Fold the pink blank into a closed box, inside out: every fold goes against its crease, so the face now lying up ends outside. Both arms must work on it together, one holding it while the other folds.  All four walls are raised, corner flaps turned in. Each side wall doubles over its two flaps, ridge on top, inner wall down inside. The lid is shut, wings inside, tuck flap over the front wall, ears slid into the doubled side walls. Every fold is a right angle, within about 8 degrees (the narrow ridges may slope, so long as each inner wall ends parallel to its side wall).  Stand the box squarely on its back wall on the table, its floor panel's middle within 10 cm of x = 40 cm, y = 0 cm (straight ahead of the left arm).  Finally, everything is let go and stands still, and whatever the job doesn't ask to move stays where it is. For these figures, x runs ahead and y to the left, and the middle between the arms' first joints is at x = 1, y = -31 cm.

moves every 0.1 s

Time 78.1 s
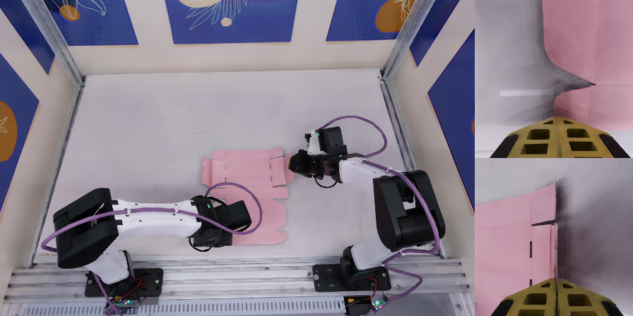C560 R538732378449576540583556499001 L480739322501599515600499500000

L506503508502499495500
L510478510502499494534
L510457510502499495534
L504448525504499493523
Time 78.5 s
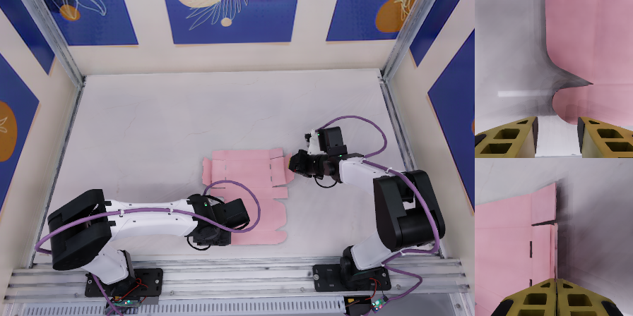C560 R538732378449576540583556499001 L482733324505598517600495501032

L496449537505499491500
L484469545505499491500
L483484545505500491500
L490493539505503490500
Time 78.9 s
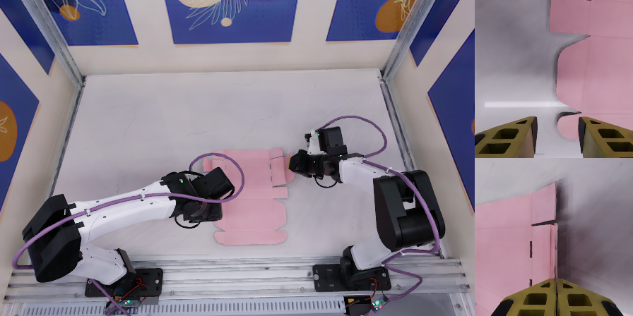C560 R538732378449576540583556499001 L475723337511596524599487508033

L494498538506504487500
L499496542508505484500
L504493545510505482500
L506490548511505481500
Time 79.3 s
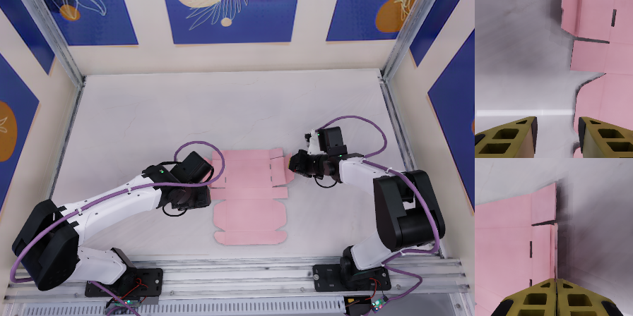C560 R538732378449576540583556499001 L468724347517595528597479510033

L507489549512505480500
L507488548512505481500
L511488537511506484500
L513488533511507485500
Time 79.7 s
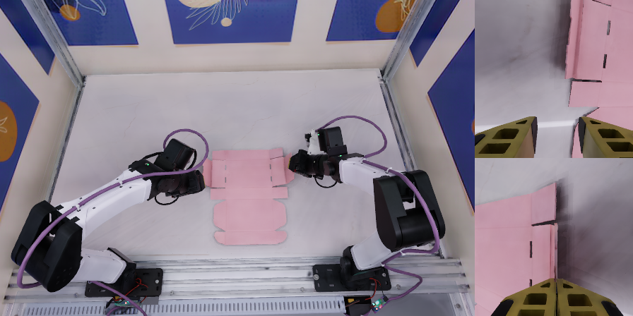C560 R538732378449576540583556499001 L465724358527590534594468510033

L512490530510506486500
L509492530509505487500
L509492529508504489500
L510493526508505490500
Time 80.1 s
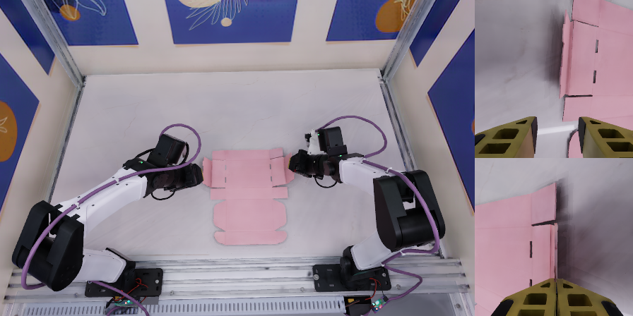C560 R538732378449576540583556499001 L464723363534586538592461509033

L510494524507505491500
L509494523507504491500
L508494523507504492500
L508494522507504492500
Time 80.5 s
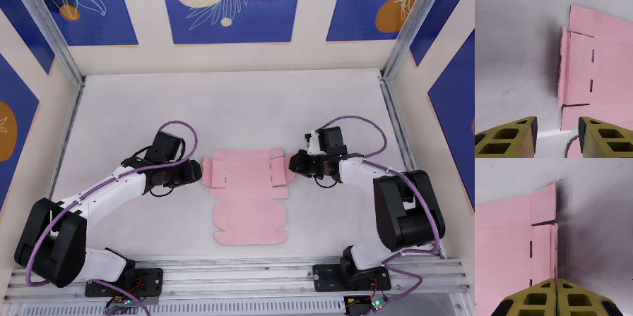C560 R538732378449576540583556499001 L464723366536584539590457508033

L508495521507504492500
L509495518506504493500
L509495516506504494500
L509496514505504495500
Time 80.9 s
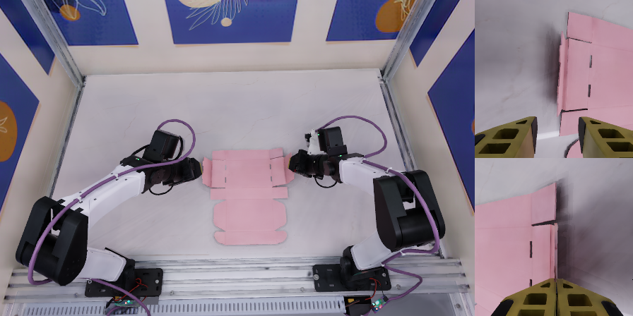C560 R538732378449576540583556499001 L464722367538583540589456508033

L509495514505504495500
L509495513505504495500
L508495513505504495500
L508494513505503495500
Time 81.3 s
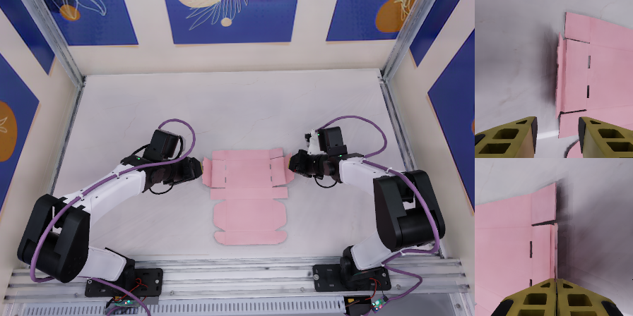C560 R538732378449576540583556499001 L465723368540583540589454506033

L507493511505502496500
L505494508504501497500
L503495505503501498500
L501497503
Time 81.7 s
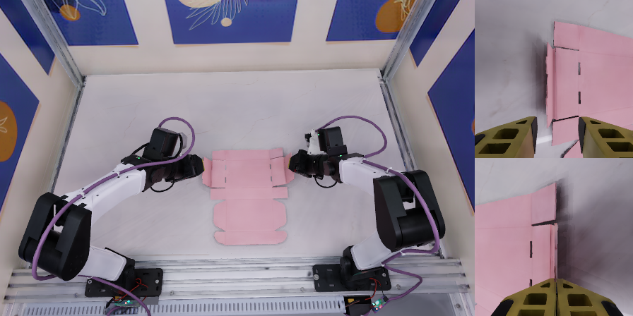C560 R538732378449576540583556499001 L466722371544580542587451502033

L500499501
hold
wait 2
L503509505
L507517510500500499500
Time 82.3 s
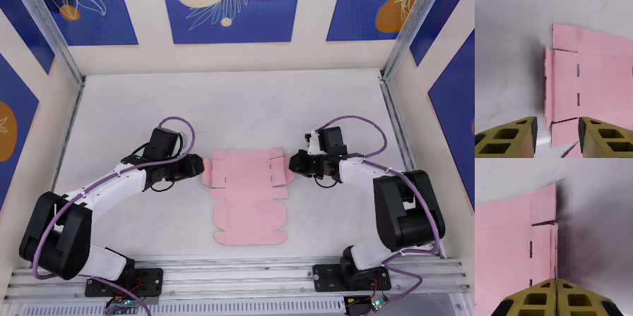C560 R538732378449576540583556499001 L466723371544579542587451502033

L510524514500500498500
L511522514501500497500
L510516511501500496500
L510513508501500497500
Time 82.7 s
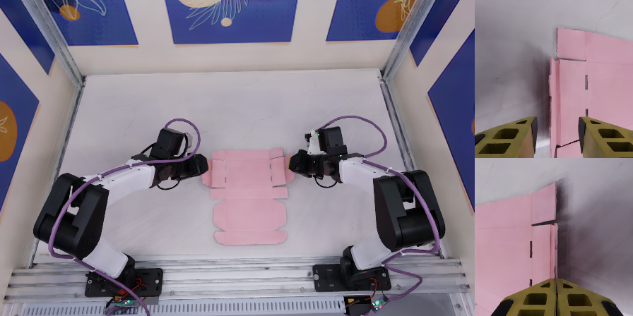C560 R538732378449576540583556499001 L469729376545579542587450501033

L509511505
L508511503
L506508501
L506507501
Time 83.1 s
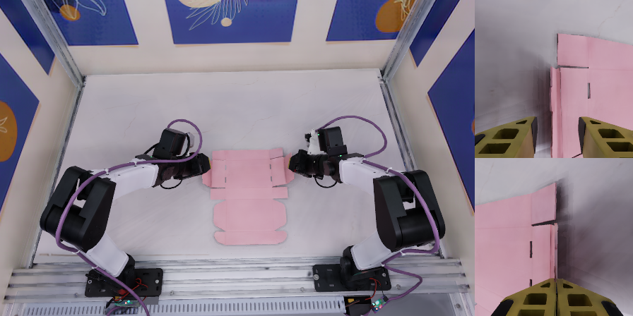C560 R538732378449576540583556499001 L470732378545578543586449501033

L507508501
L508509501
L508510501
L508507501
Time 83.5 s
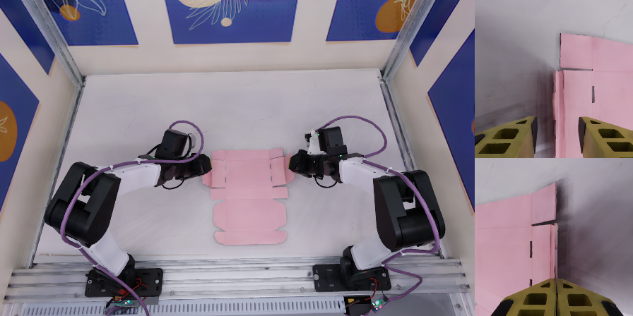C560 R538732378449576540583556499001 L471735379545578542586449501033

L507503501
L506501500
L506500499
L506500499
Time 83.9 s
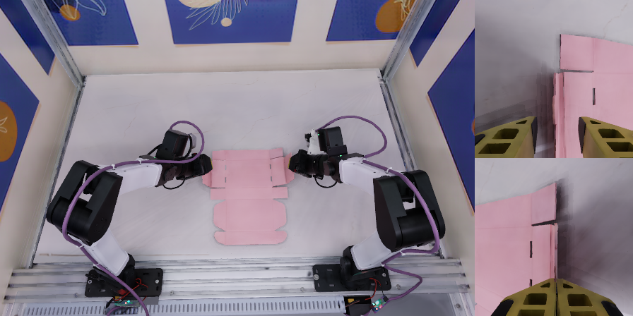C560 R538732378449576540583556499001 L471735379546578542586449501033

L505500499
L504501499
hold
hold
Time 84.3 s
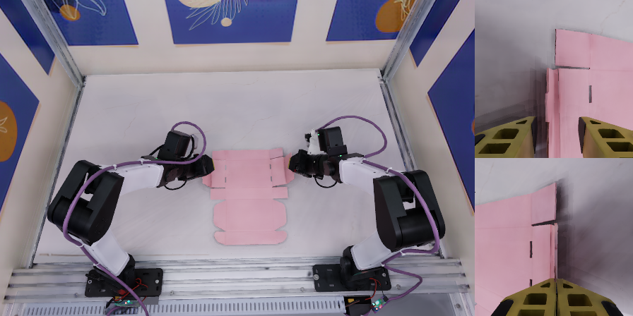C560 R538732378449576540583556499001 L472735378546578542586448502033

hold
L499499502
hold
L500499501501500500466
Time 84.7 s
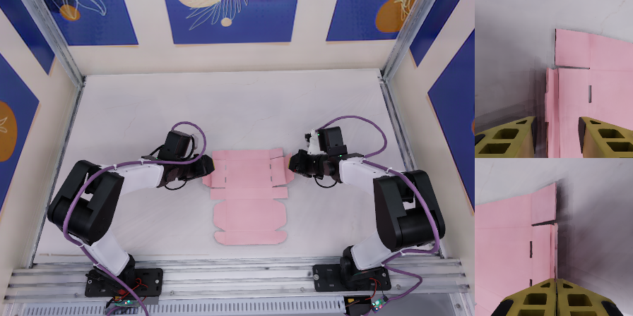C560 R538732378449576540583556499001 L473735378546578542585448502023

L500499501501500500466
L500499501501500500486
hold
hold
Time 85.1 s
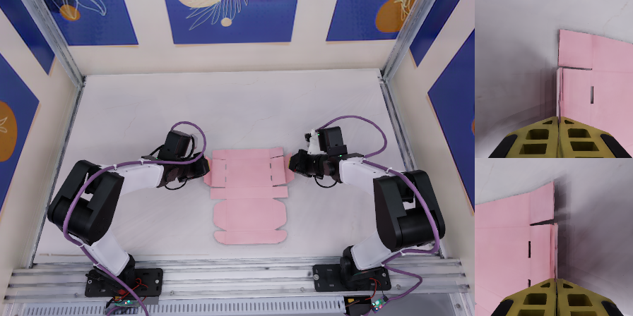C560 R538732378450576541583555499001 L472735379545578542586449503001

hold
hold
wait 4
R498493497 L501489497
R495484494 L502478495
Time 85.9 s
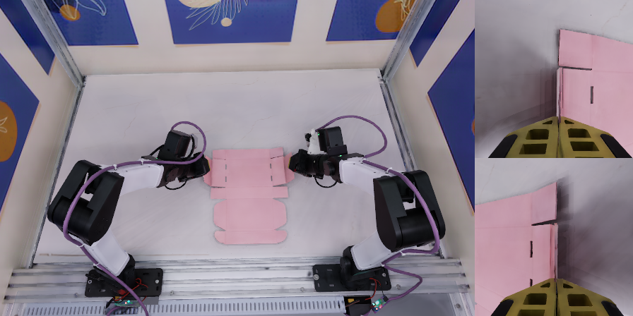C560 R538732378450576541583556499001 L472735379546578543586448503001

R493474492 L505470492
R490468490 L507463489500500499499
R488469488 L509464487
R487473485496500498500 L509470483497499500499
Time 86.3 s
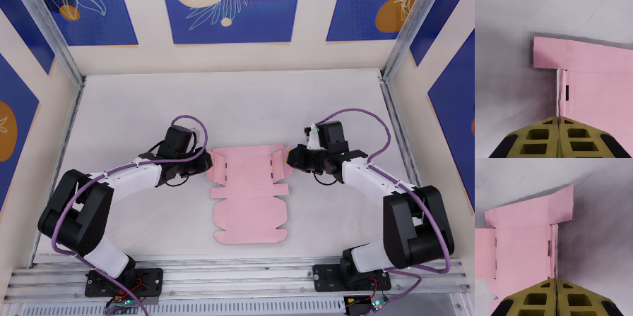C560 R534721377448573544582557501001 L476725378548575546584446500001

R492486486495500498500 L505482484495500501499
R497496489495500498500 L500491487495499501499
R501503492495500498500 L496496490496500502499
R501503494496500497500 L496497492496499502499
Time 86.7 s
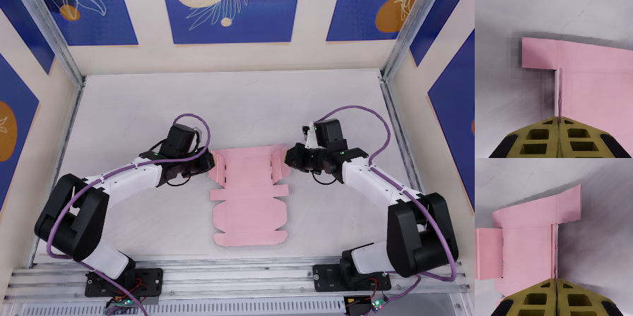C560 R533718375448574543582557500001 L477723376548576544584446501001

R501502495497500498500 L497496493497499501499
R501502496497500498500 L497495494
R500500497 L498494495
L499494497
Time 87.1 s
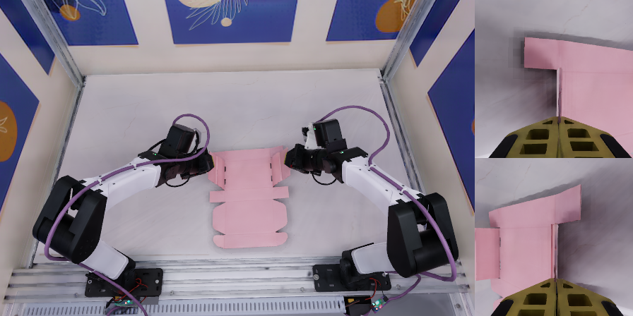C560 R533718374449576541583556499001 L477722375547577543585447503001

L500496499
hold
hold
hold
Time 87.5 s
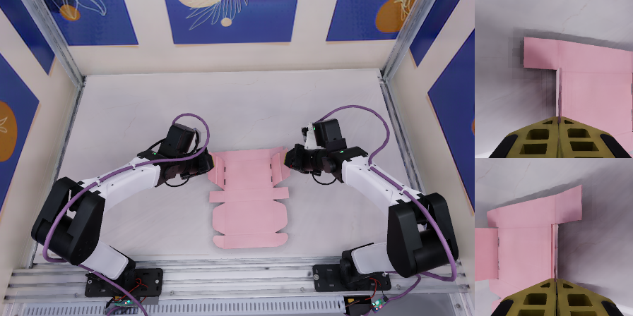C560 R533718373449576540583556499001 L477722374547577542585447503001

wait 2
R498485501500500501500 L504496501
R496470501500500503500 L508492501
R494458501501500504500 L512488501
R494454499500501506500 L513488501500501499499
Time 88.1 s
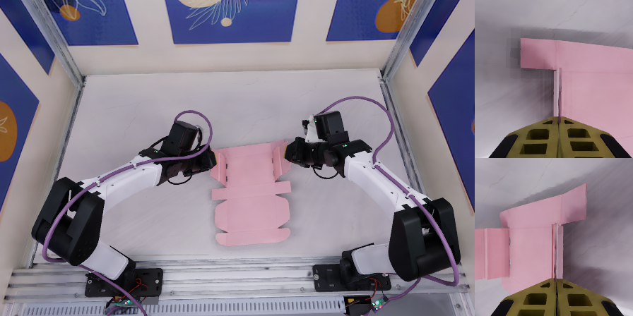C560 R532709375448575542582557501001 L480718376548576544584446502001

R493457497498501507500 L513492497498501498499
R492459495497501507500 L512495495497500499499
R490458495496500509500 L513496494497500498499
R489457495497501510500 L514495495497500496499
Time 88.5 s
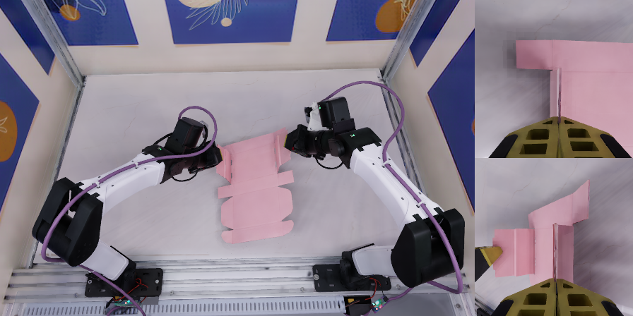C560 R530695375445572542579561501001 L484714376550574545583444502001

R489456496497501510500 L513495496497501495499
R489456497497501511500 L514493497497501491499
R489458498497501511500 L515492497497501488499
R490464498497501510500 L516491498498501486499
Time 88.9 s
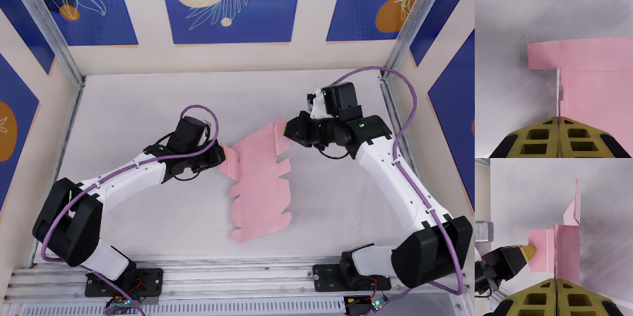C560 R527681374439567542574567500001 L487712375554572544580439502001

R491473499498500509500 L515491498498501486499
R491479500498500508500 L513493498498500486499
R492483500498499507500 L511496497498500487499
R492484501498499507500 L509498497498499488499
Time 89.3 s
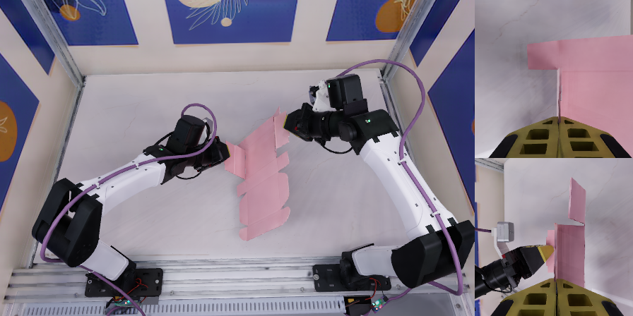C560 R526673374436564543571571499001 L490708376561566543573432501001

R492487501498499506500 L507499498498499490499
R492490502498498506500 L506499498498499490499
R492492502498498505500 L505500498498499491499
R492493502498498505500 L504501498498499491499
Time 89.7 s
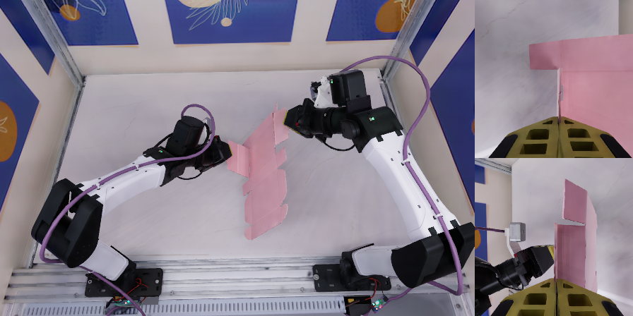C560 R525669374434562543568573499001 L492707375566562543568427501001

R492493503498498505500 L504501499498499492499
R492495503498498505500 L503502499498499493499
R492497503498498504500 L502502499499499494499
R493500503498498504500 L500504499498499495499
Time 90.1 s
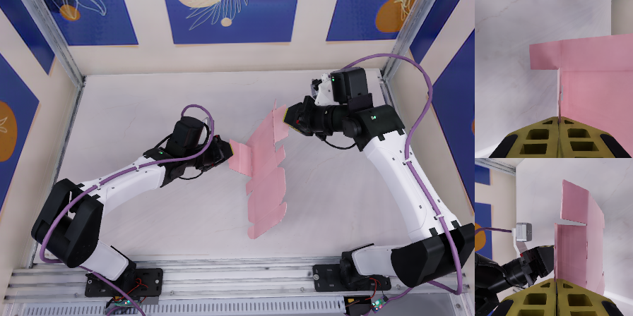C560 R525667374433561543567574499001 L493706375568559543565424501001

R493502503498498503500 L500505499498499496499
R493502503498498503500 L499505499499499497499
R493502503498498503500 L499505499499499497499
R494501503498498503500 L499504500
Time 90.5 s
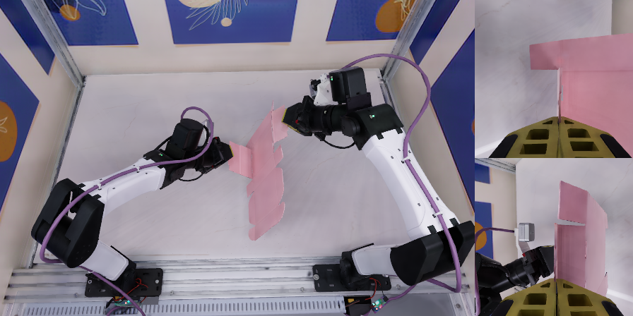C560 R524668374433561541566575498001 L493708374569559542564423503001

R496499502
R497497502 L501497502
R498497501 L501497502
R499498501
